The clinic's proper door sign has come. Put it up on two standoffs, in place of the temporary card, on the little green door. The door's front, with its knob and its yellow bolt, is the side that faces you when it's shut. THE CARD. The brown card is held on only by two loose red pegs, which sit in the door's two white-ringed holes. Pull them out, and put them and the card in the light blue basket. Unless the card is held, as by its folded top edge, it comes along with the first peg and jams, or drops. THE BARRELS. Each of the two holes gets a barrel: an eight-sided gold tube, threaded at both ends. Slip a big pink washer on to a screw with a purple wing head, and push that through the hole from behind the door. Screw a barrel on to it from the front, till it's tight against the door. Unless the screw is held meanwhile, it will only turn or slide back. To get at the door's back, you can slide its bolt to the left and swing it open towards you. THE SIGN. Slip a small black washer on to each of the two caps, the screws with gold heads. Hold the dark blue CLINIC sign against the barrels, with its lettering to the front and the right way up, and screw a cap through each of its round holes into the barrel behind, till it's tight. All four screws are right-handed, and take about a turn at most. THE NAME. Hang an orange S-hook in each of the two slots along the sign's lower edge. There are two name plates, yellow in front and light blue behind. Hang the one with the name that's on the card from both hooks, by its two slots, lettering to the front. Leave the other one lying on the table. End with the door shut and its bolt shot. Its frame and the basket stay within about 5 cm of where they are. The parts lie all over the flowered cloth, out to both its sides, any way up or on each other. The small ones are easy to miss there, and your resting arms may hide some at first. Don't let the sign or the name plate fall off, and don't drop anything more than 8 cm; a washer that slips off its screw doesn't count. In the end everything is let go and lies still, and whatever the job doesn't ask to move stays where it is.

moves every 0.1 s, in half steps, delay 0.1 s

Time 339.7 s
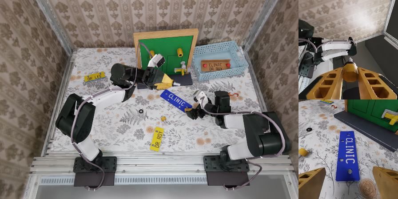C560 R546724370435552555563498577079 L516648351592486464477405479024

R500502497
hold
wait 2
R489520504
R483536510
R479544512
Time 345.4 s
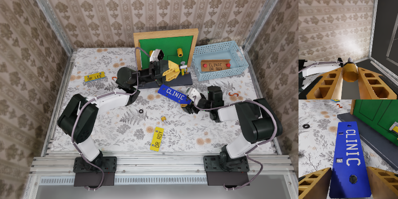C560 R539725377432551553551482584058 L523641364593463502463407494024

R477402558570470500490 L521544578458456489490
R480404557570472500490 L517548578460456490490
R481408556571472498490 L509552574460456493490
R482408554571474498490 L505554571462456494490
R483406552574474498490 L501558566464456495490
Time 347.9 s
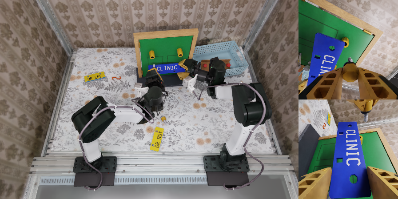C560 R530691405411507545500401514058 L501678391495498600457410496024

R505464531529494501490 L505520524496498509490
R506468529527496500490 L506514525497498508490
R504468528526496502490 L511512526497500508490
R504472528524496501490 L514514525497500508490
R505474526523496502490 L512514524497500508490
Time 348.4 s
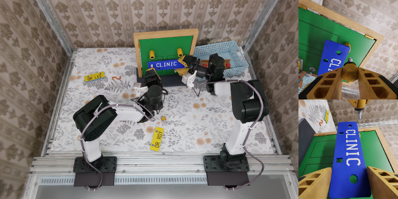C560 R530689409411505545499400509058 L499680394491499600459409496024

R507476520522496501490 L516514519497502508490
R506476515520496503490 L516512515498502506490
R508476513520496503490 L518510513498504506490
R506474512520496503490 L518508513498504506490
R508474513520496503490 L518508513498504506490
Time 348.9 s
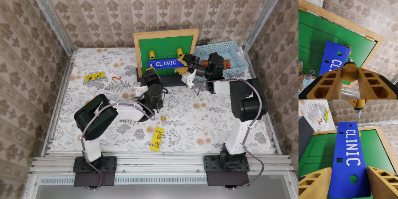C560 R529689410411504545499400508058 L499681395489500599460408496024

R509472512520496503490 L516508509499504504490
R507474510519498502490 L511508506
R503476502516498502490 L508504503
R498480499514498501490 L506498502
R498484499512498501490 L504494501
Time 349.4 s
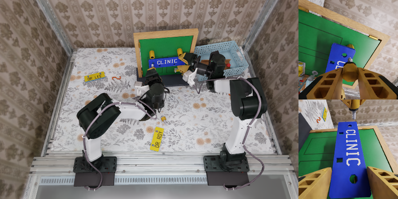C560 R531687412410502544500400504058 L500682396490501599463407497024

R499490502507500500490 L503496500
R499496502 L503496500
hold
hold
hold
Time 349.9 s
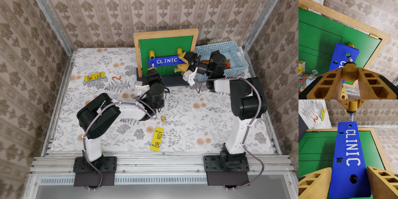C560 R530685412410499543500400499058 L500682397491500600463407497024

hold
R498500503 L499498502
R495498506499504502490 L499498504
R493494510 L500496507
R496492512498506503490 L498496509
R495492514498506503490 L500500510
R496496512496504502490 L500504510
R494498511496504502490 L500506510
R496500509496504502490 L500506510
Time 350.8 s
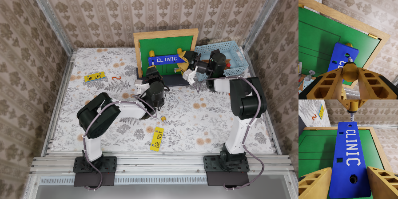C560 R530684413410499544500400497058 L500681398491500600462408496024

R496502509493504502490 L500504510
R496502509493502502490 L500504510
R496500509493502502490 L500506510
R494500508493502502490 L500508510
R494502508493502502490 L500510510
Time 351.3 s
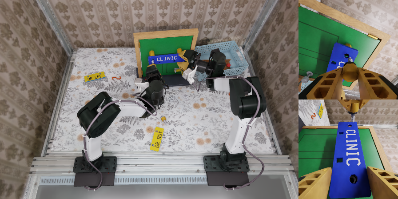C560 R530684414410498544500400497058 L500680400491499600461408495024

R496504509493502502490 L500510510
R495504506493502502490 L501512508
R496504505493502502490 L502512504
R495502504493502502490 L502512501
R495502504493502502490 L502512501
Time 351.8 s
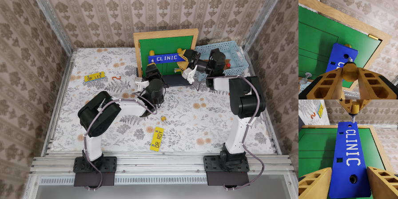C560 R530684415410498544500400497058 L500680401491499600461408495024

R495502504493502502490 L502510501
R498502503494502501490 L502510501
L502508501
L500506500
hold
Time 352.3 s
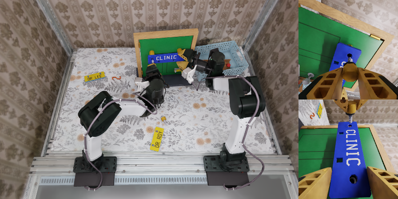C560 R530684415411498545501400498058 L500681401491500600463407496024

hold
hold
hold
hold
L499500502
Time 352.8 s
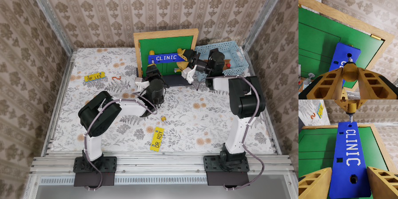C560 R530684415411499545501400500058 L500682401491500600463407497024

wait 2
L500500503
L500498503
L499498504
L499498504
L499498504
L502500504
hold
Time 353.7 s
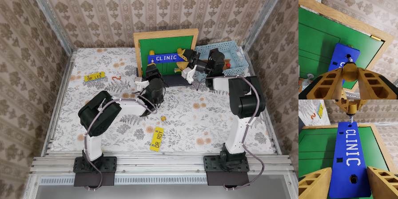C560 R530685415411499545501400501058 L500681402491500600462407496024

L502500504
hold
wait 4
L500502503
L499504502
L499506502
